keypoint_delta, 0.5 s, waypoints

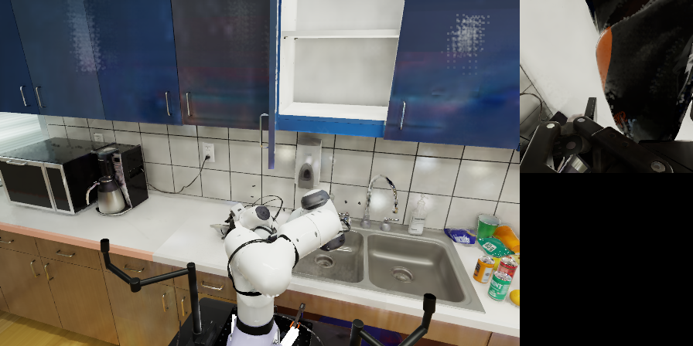R -182 877 1387, -57 60 55, -13 60 -79, 87. Camera 1102, 0 37 93, 100 0 0

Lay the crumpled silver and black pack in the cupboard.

R501498499502499504501504497
